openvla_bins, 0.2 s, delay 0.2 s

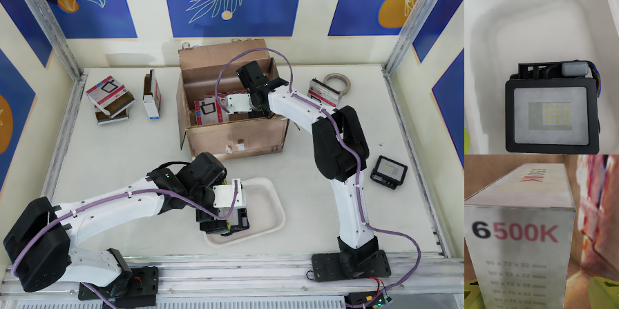R 80 -165 1084, 0 -8 100, -11 -99 -8, 55. L -18 137 886, 50 31 81, 7 92 -40, 92. Camera 942, -1 -51 -86

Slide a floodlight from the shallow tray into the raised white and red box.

129 143 130 98 132 127 255 128 128 128 128 128 128 254
